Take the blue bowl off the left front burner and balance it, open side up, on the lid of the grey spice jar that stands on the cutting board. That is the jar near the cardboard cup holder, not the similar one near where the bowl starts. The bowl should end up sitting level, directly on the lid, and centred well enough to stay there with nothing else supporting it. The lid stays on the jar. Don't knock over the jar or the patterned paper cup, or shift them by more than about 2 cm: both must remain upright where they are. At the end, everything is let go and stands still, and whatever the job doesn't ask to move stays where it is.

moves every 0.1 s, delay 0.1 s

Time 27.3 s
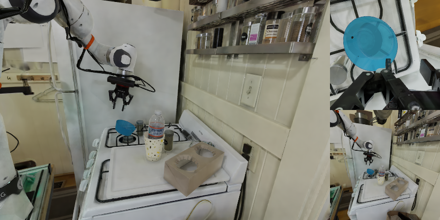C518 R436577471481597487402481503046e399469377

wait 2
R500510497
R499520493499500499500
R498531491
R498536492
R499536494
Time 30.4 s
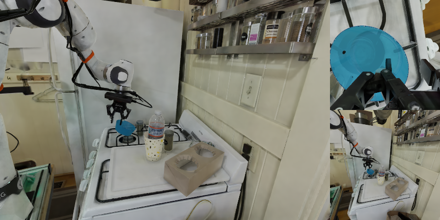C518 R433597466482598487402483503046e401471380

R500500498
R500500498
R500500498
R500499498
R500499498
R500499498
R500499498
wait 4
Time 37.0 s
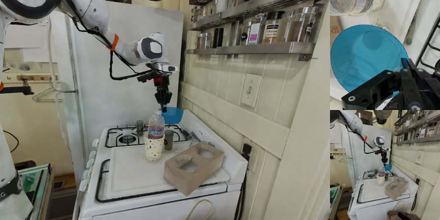C518 R502564436513597478450525583003e407469371

R502499502
hold
hold
hold
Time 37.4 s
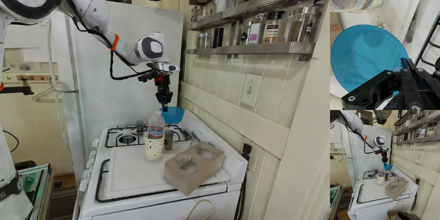C518 R503564436513597479450525583003e407469371

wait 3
R500503498
R500505497
R500506496
R499508495
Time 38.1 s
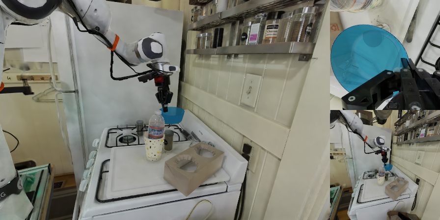C518 R503564436513597479450525583003e407470371

R499509494500499501497
R498508494
R497509493
R497509493
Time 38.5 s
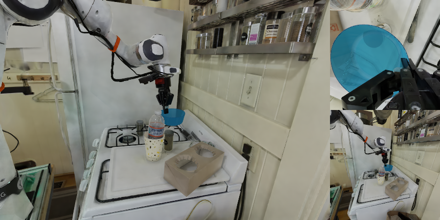C518 R504566436513597478450525583003e408470371

R496509493
R496509492499499501497
R496509492
R496508492
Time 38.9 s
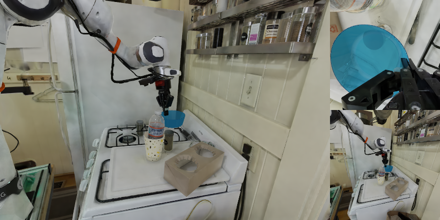C518 R504568435513597478450525583003e409470371

R497509492
R497509492500498501497
R497508492
R497509491
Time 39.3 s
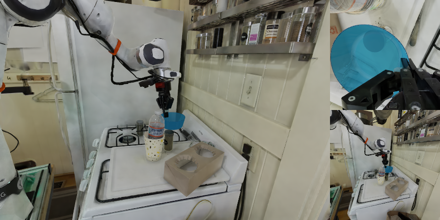C518 R504570434512597478450525583003e409470371

R496509491
R495508491
R494507491
R493507490
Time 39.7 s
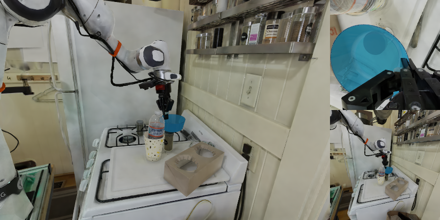C518 R504572432512597478450525583003e409470371

R493505490
R492504490
R493502491
R493500492
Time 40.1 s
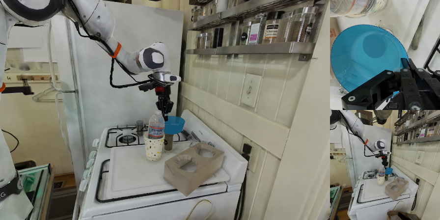C518 R503574432512597478450525583003e409470371

R493499492
R493499492
R493499492
R494499493
R495499494
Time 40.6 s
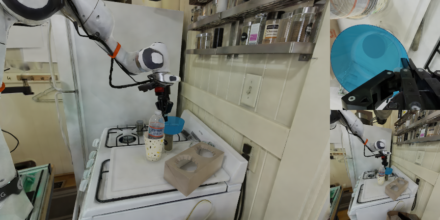C518 R503574431512597478449525582003e409470371

R496499497
R498498499
R499498501
R500499502
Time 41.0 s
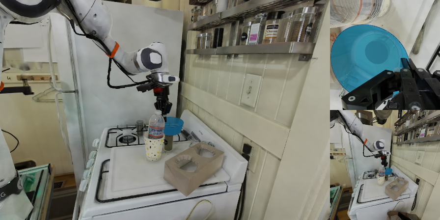C518 R502574429512597478449525582003e408469369

R501500503
R501500502
R501500502
R501500502
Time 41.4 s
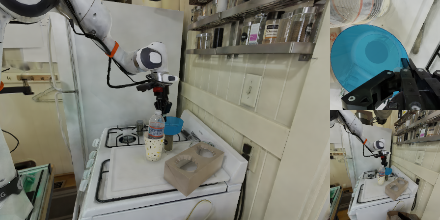C518 R501574429512597478449525582003e407469369

R501500502
R501500502
R501500501
R501500501
R501500501
R501500501
R501501502
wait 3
R500504501
R500506501
R500506501500501501526
R501504501500501501526
R501502501500501501524
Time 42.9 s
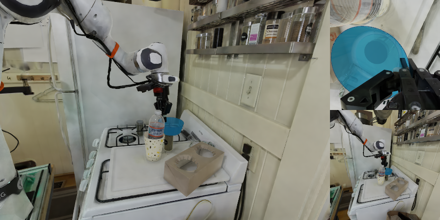C518 R502575429512597478448525582010e408469370

R501501501500501501515
R500501500500501501506
hold
R499501499
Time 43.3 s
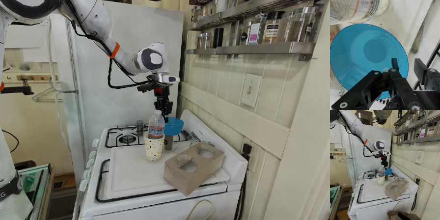C518 R502575430512597478449525582029e408469370

hold
hold
hold
hold
hold
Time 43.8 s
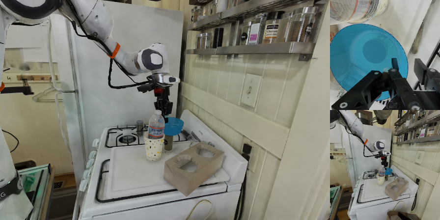C518 R502575430511597478449524582029e408470370

R498491501500500500513
R498483503500500500513
R495467507500500500535
R493453510500499500525
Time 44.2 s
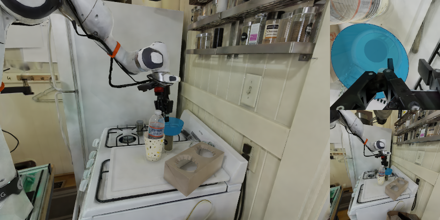C518 R502573430511597478449525583042e408469370

R489440514500499500540
R487431515500499499537
R489448511501498499528
R492469506501498500519
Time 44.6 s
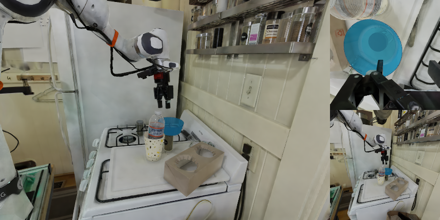C518 R501558434511597477450525583072e406468369

R495489501500499500511
R497499498
R497501498
R498501499
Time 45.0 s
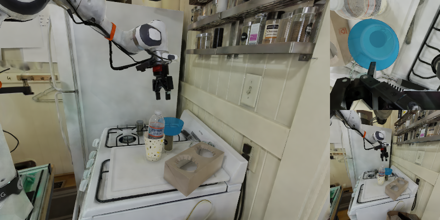C518 R500552435511597478450525583087e405468369

R498501499
R498501499
R498501499
R499501499
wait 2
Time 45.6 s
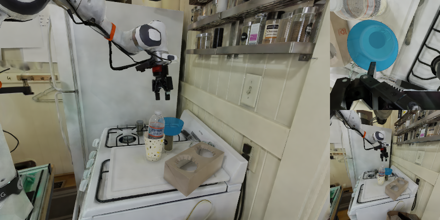C518 R499553435511597478449525583087e405468369

hold
hold
hold
hold
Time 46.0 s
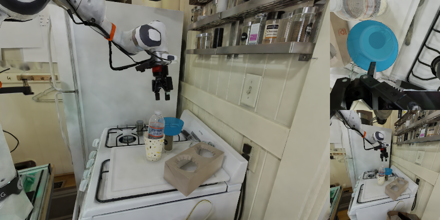C518 R499553435511597477449525582087e405468369

hold
hold
hold
hold
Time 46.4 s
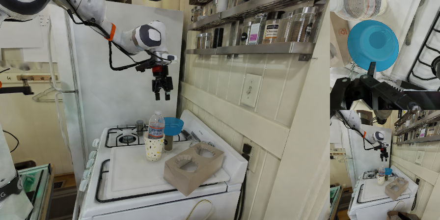C518 R499553435511597477449525582087e405468369

hold
hold
hold
hold
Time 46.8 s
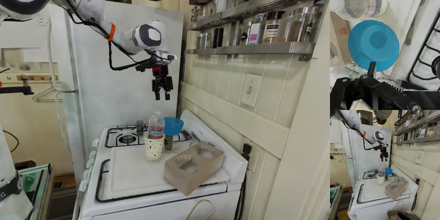C518 R499552435511597477449525582087e404467368

hold
hold
hold
hold
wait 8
done
